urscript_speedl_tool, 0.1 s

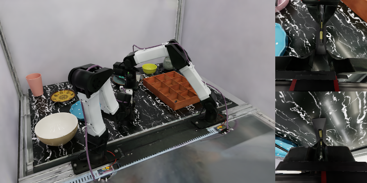R -41 659 1014, 2 99 12, 98 0 -19, 3. L -57 686 916, 13 47 88, 99 -1 -14, 44. Camera 705, 0 51 86, 100 0 0

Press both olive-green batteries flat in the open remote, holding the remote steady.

speedl(in_tool([-0.021, 0.002, 0.004, -0.03, 0.00, -0.04]), a=5) # right
rq_move(247) # right
speedl(in_tool([0.000, 0.000, 0.000, 0.00, 0.00, 0.00]), a=5) # left
rq_move(164) # left
